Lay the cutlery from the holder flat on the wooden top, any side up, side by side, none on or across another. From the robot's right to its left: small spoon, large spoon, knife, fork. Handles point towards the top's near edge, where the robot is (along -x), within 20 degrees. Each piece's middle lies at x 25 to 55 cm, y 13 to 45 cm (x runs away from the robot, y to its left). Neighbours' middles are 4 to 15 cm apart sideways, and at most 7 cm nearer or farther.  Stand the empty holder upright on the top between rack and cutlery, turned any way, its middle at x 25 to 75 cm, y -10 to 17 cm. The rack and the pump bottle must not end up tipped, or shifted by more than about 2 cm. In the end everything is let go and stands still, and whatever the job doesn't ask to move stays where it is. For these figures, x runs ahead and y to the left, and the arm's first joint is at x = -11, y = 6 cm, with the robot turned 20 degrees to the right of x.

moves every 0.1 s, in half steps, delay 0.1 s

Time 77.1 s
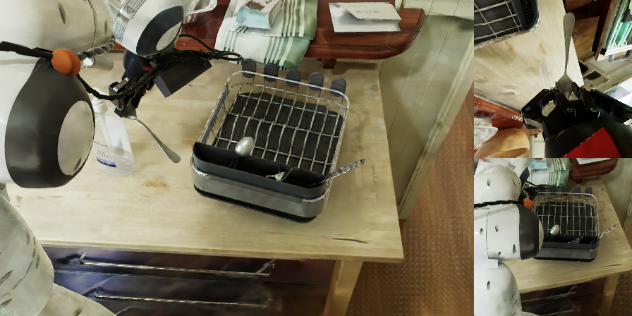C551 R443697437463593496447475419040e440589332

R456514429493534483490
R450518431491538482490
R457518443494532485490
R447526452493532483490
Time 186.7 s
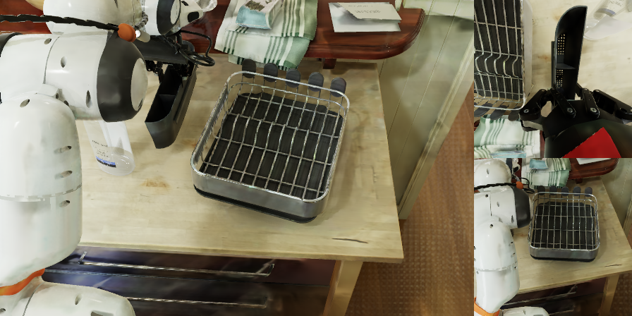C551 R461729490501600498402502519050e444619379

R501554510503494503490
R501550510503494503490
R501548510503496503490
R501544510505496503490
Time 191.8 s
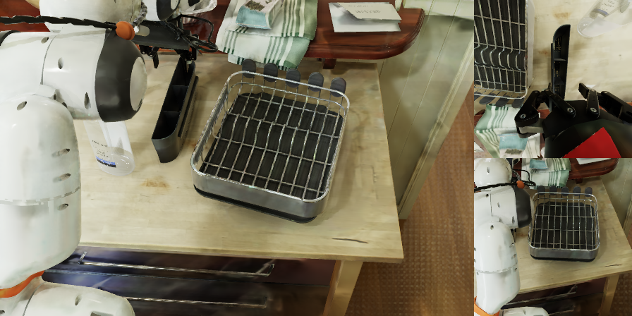C551 R461718493500600502401499516072e445616377

R499500490
R500498494
R501498496
hold
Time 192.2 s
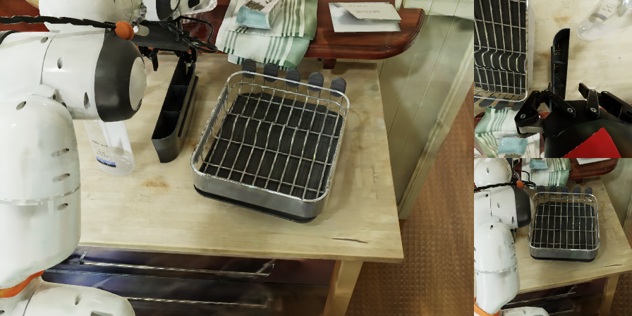C551 R461719491500600500401500516072e445616377

hold
hold
hold
hold
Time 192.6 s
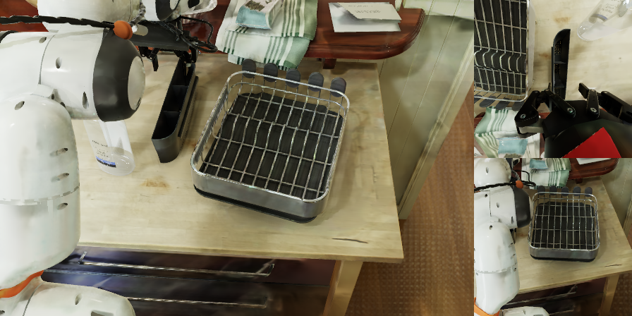C551 R461718491500600500401500516072e444616377

hold
hold
hold
hold
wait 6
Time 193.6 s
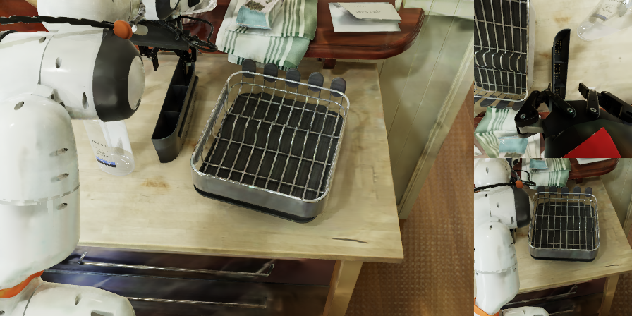C551 R461718491500600500401500516072e444616377

hold
hold
hold
hold
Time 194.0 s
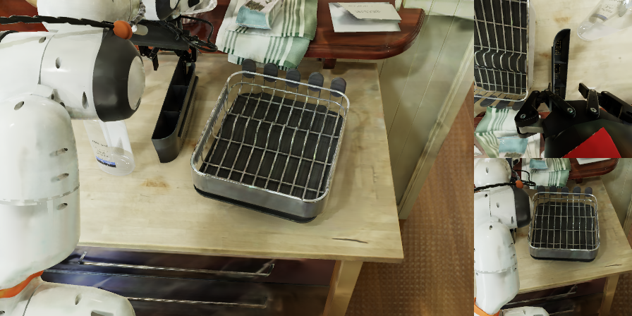C551 R461718491500600500401500516072e444616377

done
